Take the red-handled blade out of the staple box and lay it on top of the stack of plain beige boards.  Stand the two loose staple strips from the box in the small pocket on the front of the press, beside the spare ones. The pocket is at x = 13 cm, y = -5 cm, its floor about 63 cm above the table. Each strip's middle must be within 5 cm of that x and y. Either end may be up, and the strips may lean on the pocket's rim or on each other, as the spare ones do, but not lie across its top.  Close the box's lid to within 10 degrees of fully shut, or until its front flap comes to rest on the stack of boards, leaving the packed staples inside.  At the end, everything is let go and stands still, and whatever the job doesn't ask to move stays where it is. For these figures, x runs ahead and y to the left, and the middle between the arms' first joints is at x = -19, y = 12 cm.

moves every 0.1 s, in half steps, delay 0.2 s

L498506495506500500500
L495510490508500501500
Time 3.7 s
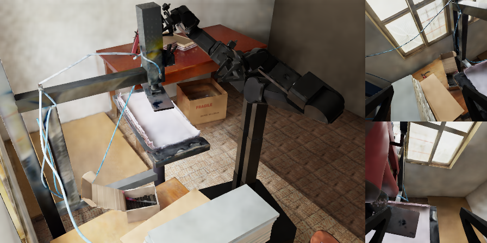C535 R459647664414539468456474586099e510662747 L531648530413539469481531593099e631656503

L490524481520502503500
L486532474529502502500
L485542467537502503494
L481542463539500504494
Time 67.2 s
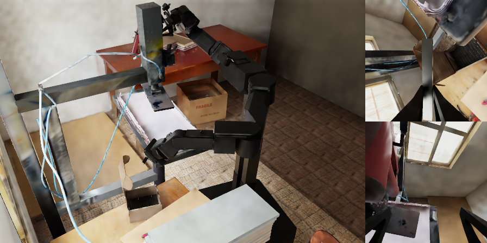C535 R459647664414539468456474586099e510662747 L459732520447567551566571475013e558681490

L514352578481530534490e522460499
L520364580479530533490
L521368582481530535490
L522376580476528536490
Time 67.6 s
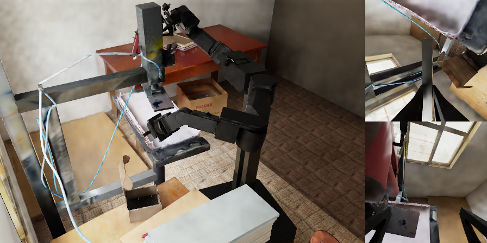C535 R459647664414539468456474586099e510662747 L462709533447563556547577457013e562673490

L523380583475528538490
L525386584474528537490
L525392588474528535490
L526398591474526537490
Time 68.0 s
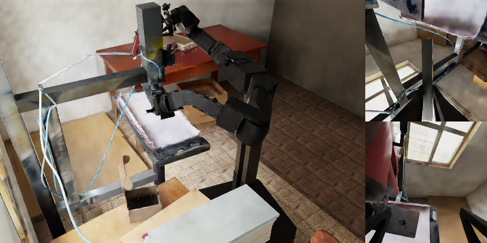C535 R459647664414539468456474586099e510662747 L466691545444560556524577441013e564667490

L528402587473524539490
L530406586474524537490
L530408586474524537490
L532410586475522540490
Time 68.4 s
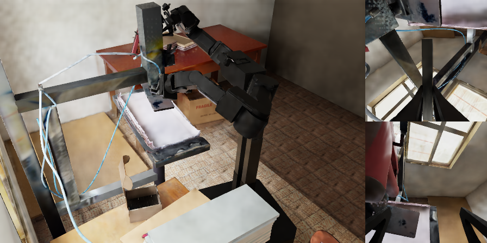C535 R459647664414539468456474586099e510662747 L470677558440558555501570428013e563661492

L535414585474520542490
L537418586474520542490
L538420588475520540490
L537424590477520540490
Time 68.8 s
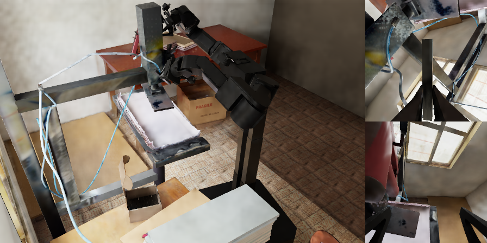C535 R459647664414539468456474586099e510662747 L474664571434552554479556420013e561654495

L537426590476520542490
L535430592476520542490
L535432596476518542490
L532436605479518541490
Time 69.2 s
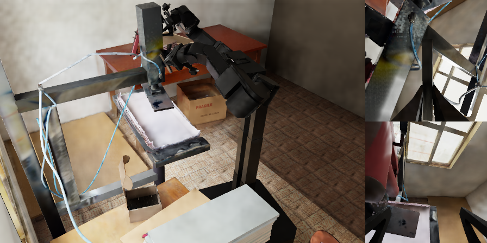C535 R459647664414539468456474586099e510662747 L478653585428544554460537416013e557647500

L530438611479520541490
L524446615481518540490
L521452616482516538490
L517470617484516532490
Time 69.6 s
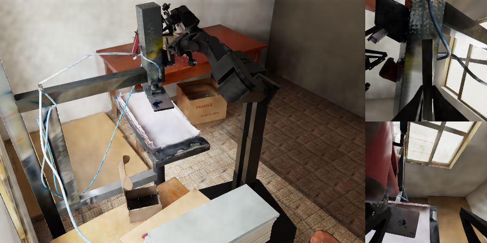C535 R459647664414539468456474586099e510662747 L480643602424532556446516417013e551638509

L509482610485512529490
L493500589489506519490
L486506578493502514490
L481506557496498511490
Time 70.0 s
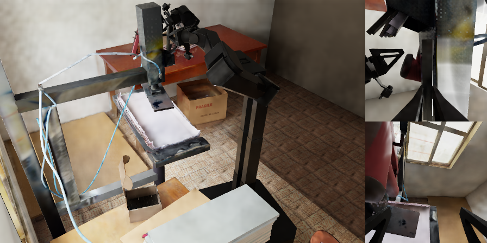C535 R459647664414539468456474586099e510662747 L479640621423522560439499421013e541631521

L480506544495496507490
L487498523498496506490
L495488513500498506490
L502482507500500506490
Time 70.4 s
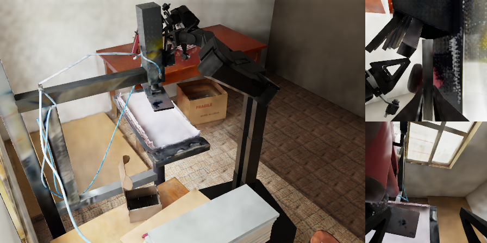C535 R459647664414539468456474586099e510662747 L476644631421522558440495420013e534628531

L504482508498502506490
L504482508498502506490
L502480505500500506490
L502484505
